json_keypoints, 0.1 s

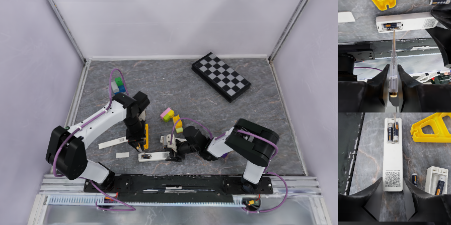R 133 48 21, -7 89 -45, 100 8 0, 36. L 131 154 129, -21 -14 -97, 6 -99 13, 13. Camera -161 7 953, 49 3 -87, 1 -100 -3
{"right": {"points": [141.4, -59.1, 75.0, 104.8, 45.4, 21.0, 160.4, 50.0, 20.9]}, "left": {"points": [156.0, 170.9, 244.8, 132.2, 137.6, 130.8, 130.1, 170.7, 126.4]}}

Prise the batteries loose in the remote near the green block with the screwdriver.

{"right": {"points": [140.1, -59.7, 74.4, 108.9, 44.7, 19.5, 153.8, 48.2, 19.0]}, "left": {"points": [153.3, 172.4, 238.1, 126.7, 146.7, 123.5, 125.3, 166.5, 121.2]}}
